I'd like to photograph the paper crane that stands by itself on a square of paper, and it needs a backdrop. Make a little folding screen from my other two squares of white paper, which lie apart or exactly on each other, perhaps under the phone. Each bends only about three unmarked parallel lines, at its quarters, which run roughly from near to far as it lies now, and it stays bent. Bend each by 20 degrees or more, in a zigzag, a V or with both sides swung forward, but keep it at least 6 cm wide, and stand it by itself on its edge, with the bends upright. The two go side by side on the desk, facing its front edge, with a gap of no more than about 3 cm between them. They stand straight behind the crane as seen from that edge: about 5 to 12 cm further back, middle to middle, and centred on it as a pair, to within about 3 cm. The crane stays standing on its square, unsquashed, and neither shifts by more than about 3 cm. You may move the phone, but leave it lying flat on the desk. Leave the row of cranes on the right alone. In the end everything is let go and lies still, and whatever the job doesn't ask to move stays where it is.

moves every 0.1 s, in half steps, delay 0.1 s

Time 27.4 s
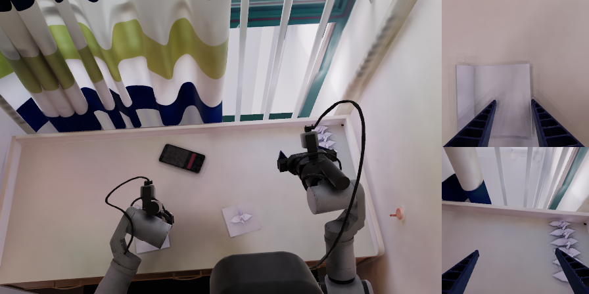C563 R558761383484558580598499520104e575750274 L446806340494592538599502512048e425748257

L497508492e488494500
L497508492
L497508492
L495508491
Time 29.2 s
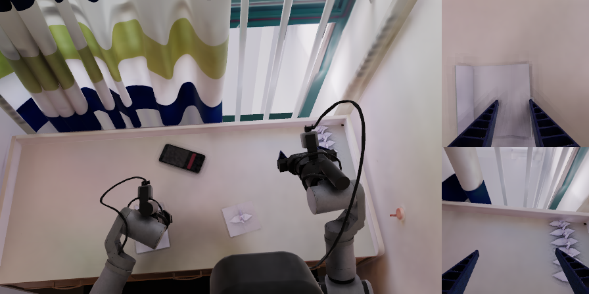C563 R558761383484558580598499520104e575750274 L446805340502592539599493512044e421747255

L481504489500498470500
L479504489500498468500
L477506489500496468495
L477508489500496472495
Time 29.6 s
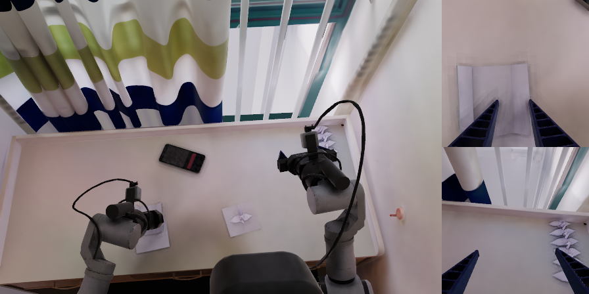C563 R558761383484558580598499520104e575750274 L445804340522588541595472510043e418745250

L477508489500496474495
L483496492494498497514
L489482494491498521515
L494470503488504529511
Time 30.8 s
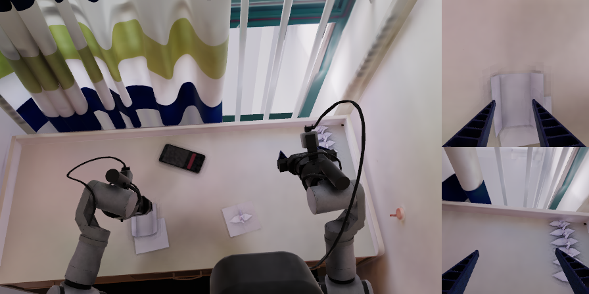C563 R558761383484558580598499520104e575750274 L432797344504598520599494513051e415736270

L477504509491500509500e494470531
L487512506495500503500
L497520504494500499500
L499520506
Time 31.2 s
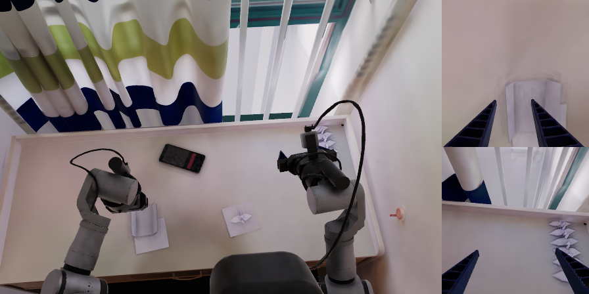C563 R558761383484558580598499520104e575750274 L428800346499599512599500513050e416731277

L501516506496500499500
L500510502
L502508502
L500510502e494492503
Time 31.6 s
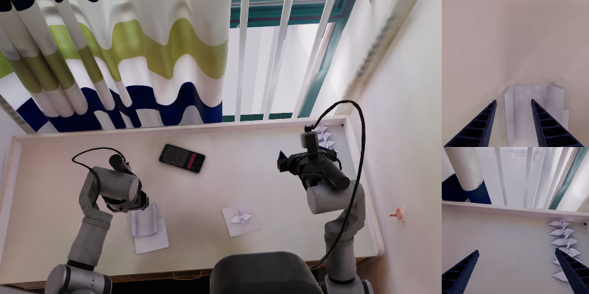C563 R558761383484558580598499520104e575750274 L428802347499599510599500513050e417730279

L500512500e494492503
L494512499
L498512500
L498506500
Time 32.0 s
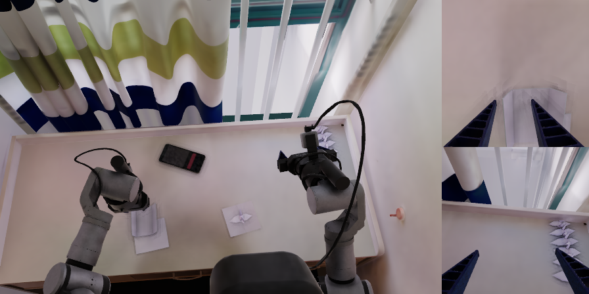C563 R558761383484558580598499520104e575750274 L428805347499599511599500513050e417730279

hold
hold
hold
L498502500500500500479
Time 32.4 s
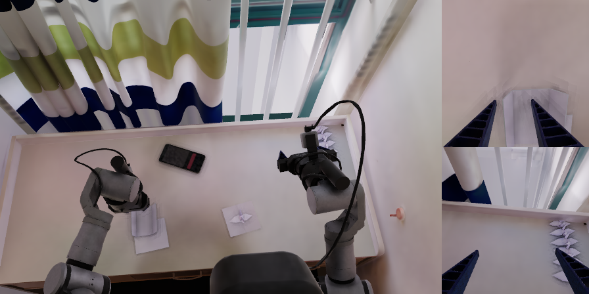C563 R558761383484558580598499520104e575750274 L428805347499599510599500513050e417730279

L496502499500500500479
L496500499500498500473
L494496499500498500483
L492492499500500500478
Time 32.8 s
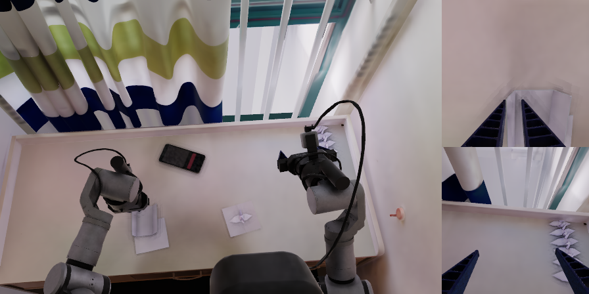C563 R558761383484558580598499520104e575750274 L428805347499599510599500513015e416730279

L492490499500500500485
L496472501512500502500
L497454506524500503500
L496450514532506504500
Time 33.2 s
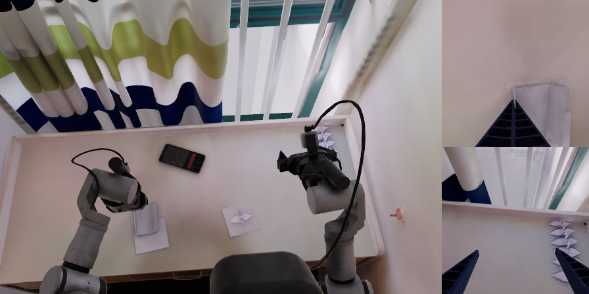C563 R558761383484558580598499520104e575750274 L427800347498598518599500513001e413730275

L499456522534512503500
L499460524534512503500
L496460526536512503500
L498464526536512503500
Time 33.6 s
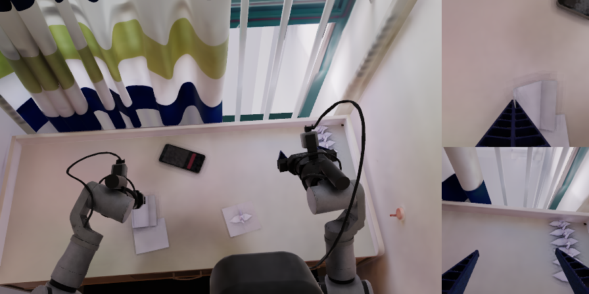C563 R558761383484558580598499520104e575750274 L427791353498590543600500505001e407731265

L499468524533512507500
L503472525531514508500
L505472525531514510500
L505472523533512511500
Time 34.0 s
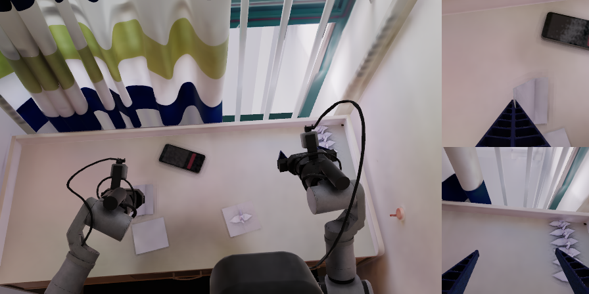C563 R558761383484558580598499520104e575750274 L427785359498577563600506496001e405732256

L507472523533514509500
L509478521531516506500
L507482523531514508500
L507486519531514506500
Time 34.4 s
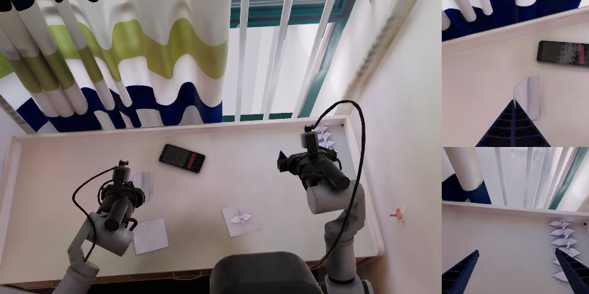C563 R558761383484558580598499520104e575750274 L428780364501562578598513488001e404734249

L508488517531516506500
L501492510529516506500
L503492506530516504500
L501494504532512504500
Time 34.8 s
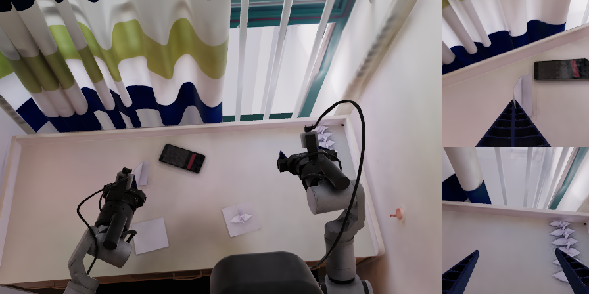C563 R558761383484558580598499520104e575750274 L430775368510539591595523479001e407738241

L501494504532510504500
L501498504532508504500
L501498508534508505500
L503502506532508504500
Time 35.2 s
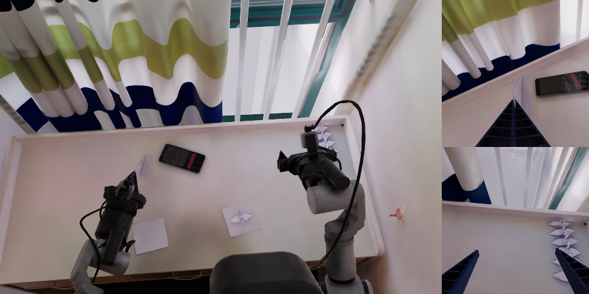C563 R558761383484558580598499520104e575750274 L433773370517515597593531479001e414744238

L499500508532510504500
L501496508534510505500
L499498510534510505500
L528506502516508498500
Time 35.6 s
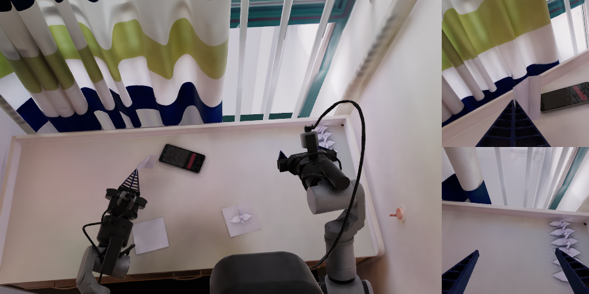C563 R558761383484558580598499520104e575750274 L434772371525492596590540480001e421748240

L553510497501506494500
L574506492497508492500
L572506490495508491500
L572508490495508491500
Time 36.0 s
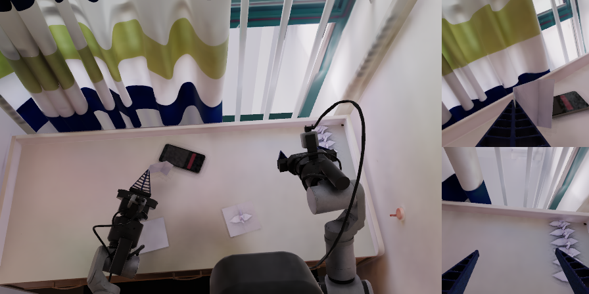C563 R558761383484558580598499520104e575750274 L444774371529491595590536476001e425751242

L570506490497508490500
L570506490495508489500
L572506490495508491500
L572504490497508490500
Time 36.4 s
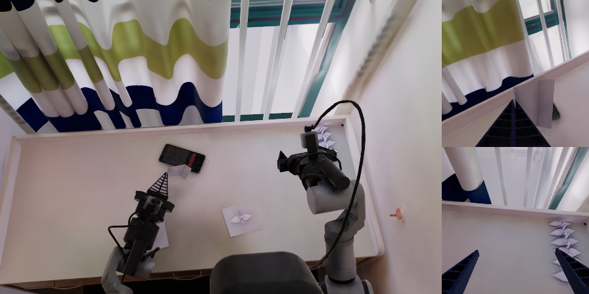C563 R558761383484558580598499520104e575750274 L459775369534492594591529470001e429752241

L570506492497508490500
L572506492495508491500
L570506492495508491500
L572502492497508490500
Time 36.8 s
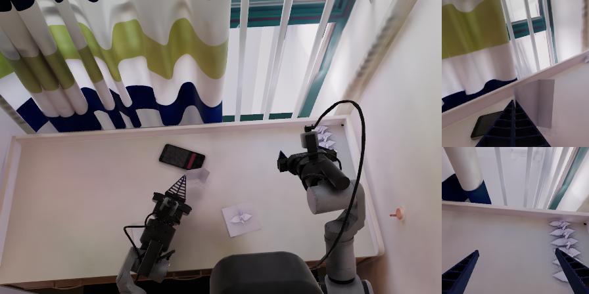C563 R558761383484558580598499520104e575750274 L475777367539492592590522463001e434754242

L572504492497508490500
L570506492495508489500
L570506492495506491500
L572506494495506491500
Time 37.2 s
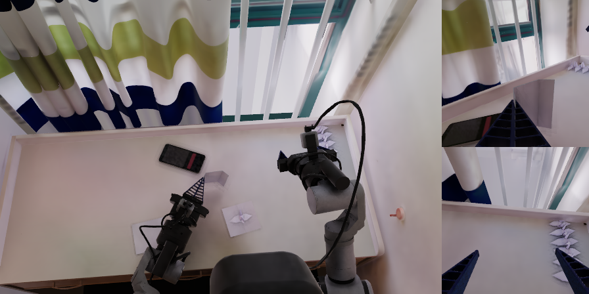C563 R558761383484558580598499520104e575750274 L487777365543491590590516459001e439756242

L572506492495508489500
L570508492497508492500
L570506492497508492500
L566506493495508491500
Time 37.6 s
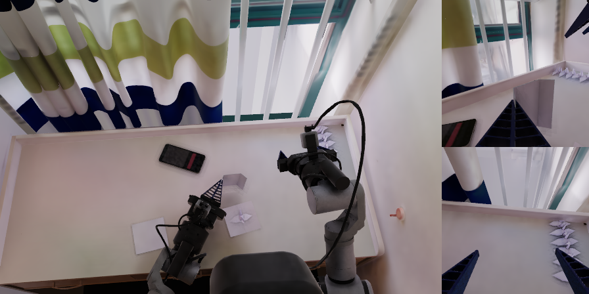C563 R558761383484558580598499520104e575750274 L502779363547491588588509454001e446757244

L539504495497504494500
L533502497499502494500
L533504497499504496500
L533502497499504496500e504498515
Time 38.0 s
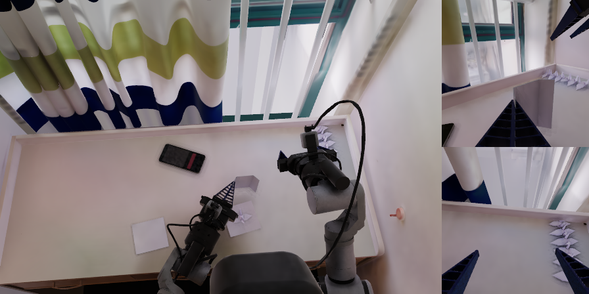C563 R558761383484558580598499520104e575750274 L511780362549490586587505451001e450757246

L525502497499502496500
L523502497
L516502498498502498500
L514500498
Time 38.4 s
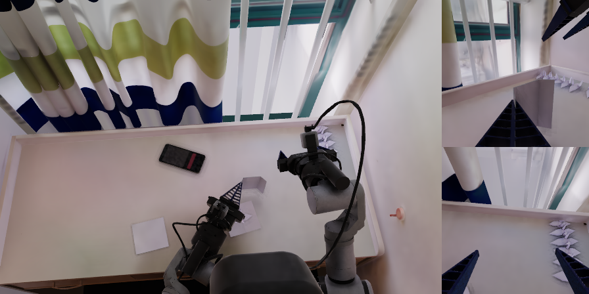C563 R558761383484558580598499520104e575750274 L516780362551490586586502449001e452757248

L512502498498502498500
L514500498
L512500500
L510500499498502498500e494498511
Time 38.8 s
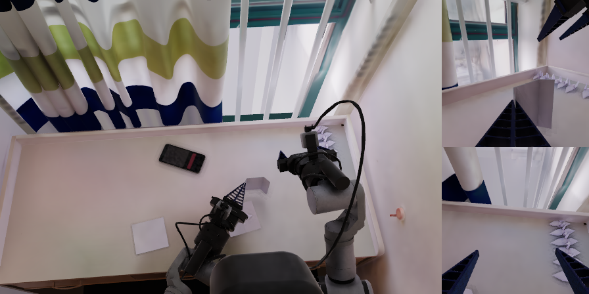C563 R558761383484558580598499520104e575750274 L519780362551490585586501448001e452757248

L506500499e490498511
hold
hold
hold
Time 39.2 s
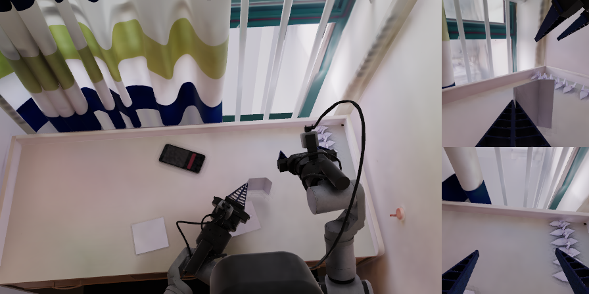C563 R558761383484558580598499520104e575750274 L520780361552490585585500448001e452757250

hold
L498510502
L500516500502504500500
L502522500
L500518500
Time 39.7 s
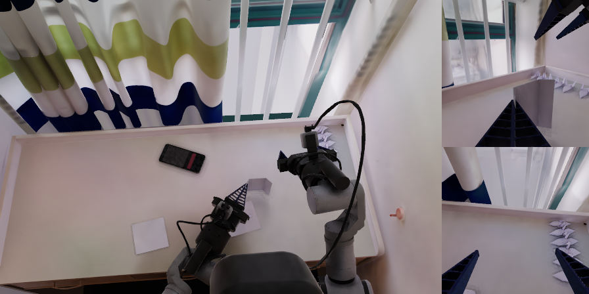C563 R558761383484558580598499520104e575750274 L520782362554489584584501446001e451756251

L500514500498502500500
L504510501e492496515
L502512500
L502514498
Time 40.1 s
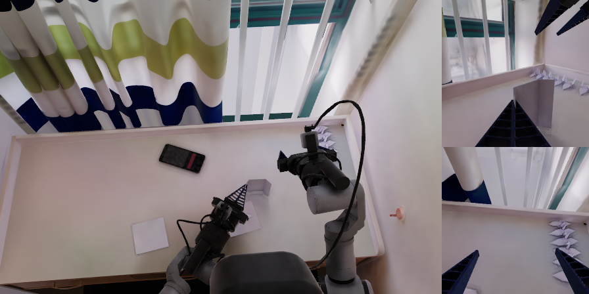C563 R558761383484558580598499520104e575750274 L520785362554489583584500446001e451756254

L500510498
L502504500
hold
hold
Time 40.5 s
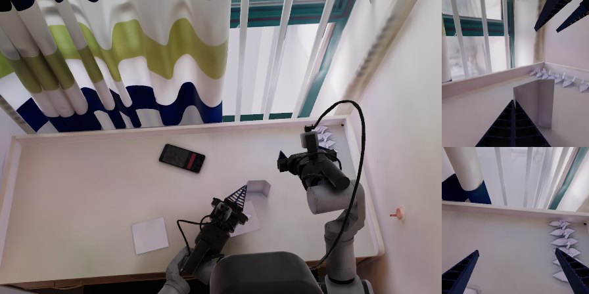C563 R558761383484558580598499520104e575750274 L520786362554490583584501446001e451756255

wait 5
L500502498500500500514
L500502498500500500509
L500500500500500500505
hold
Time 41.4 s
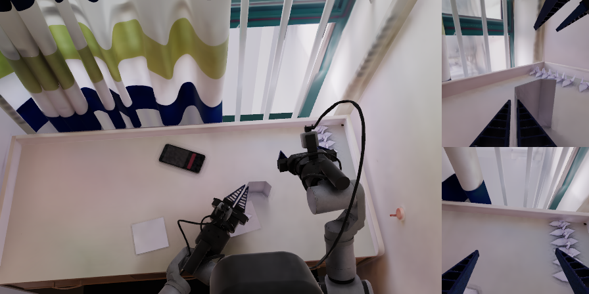C563 R558761383484558580598499520104e575750274 L520786362554490583584500445010e451756255

hold
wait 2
L500498500500500500508
L500498500500500500508
L498500500500500500505
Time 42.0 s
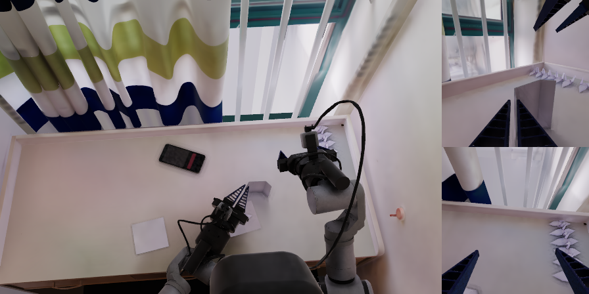C563 R558761383484558580598499520104e575750274 L520786362554490583584500445015e451756254

hold
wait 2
L491502489
L483500477
L482498471
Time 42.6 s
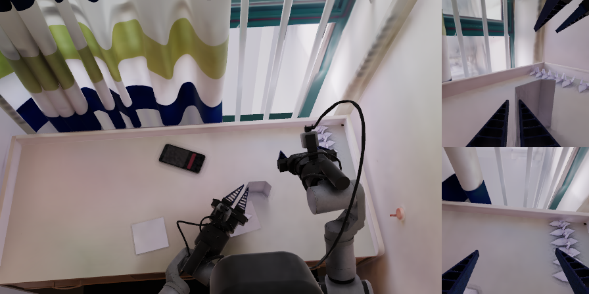C563 R558761383484558580598499520104e575750274 L518786360554490584584500446016e449756252

L484494471
L475472474
L463452475
L459438478
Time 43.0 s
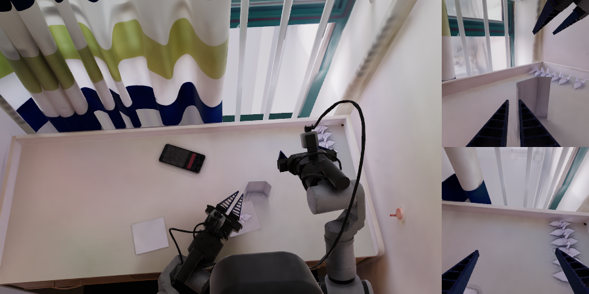C563 R558761383484558580598499520104e575750274 L514783355555490583584500445016e444756246

L458436482
L475460490
L492484497
hold
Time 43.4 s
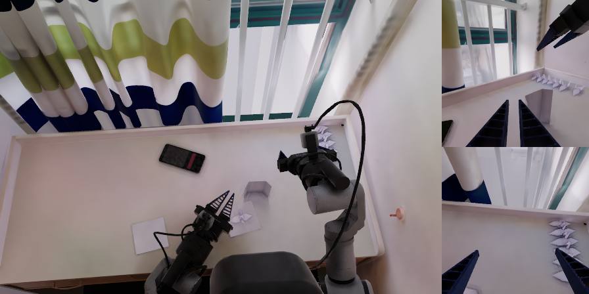C563 R558761383484558580598499520104e575750274 L508774352554490583584501445016e436755239

hold
hold
L474506496485496506505
L450514495472492514505
L434510493469488518511
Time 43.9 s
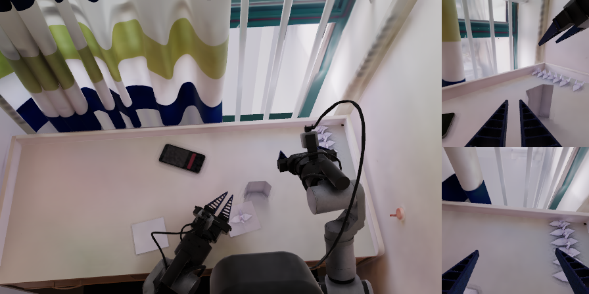C563 R558761383484558580598499520104e575750274 L503776351552502585585499448020e435754236

L436508493469488516509
L436506493469490516505
L438506493469490516500
L439508489471490518508
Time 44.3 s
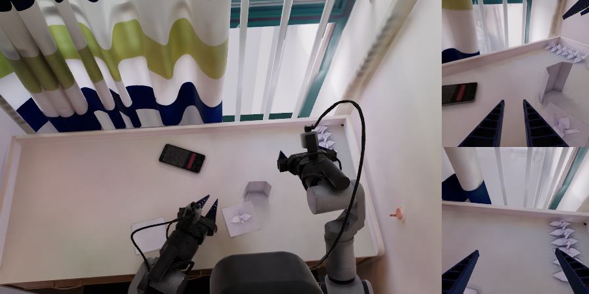C563 R558761383484558580598499520104e575750274 L490780349544529585589498454028e433753229

L439512487471488518508
L443510488470486514505
L445510486470484510500
L449508487473480508507
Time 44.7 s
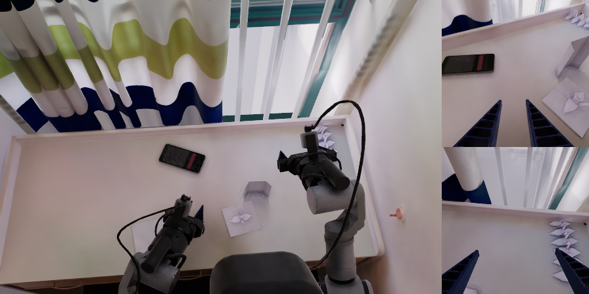C563 R558761383484558580598499520104e575750274 L478784345532553579593498463036e434754230

L450512483475476505507
L454512481475474503500e503504519
L453516477473472504500e494500527
L457514478475476505507
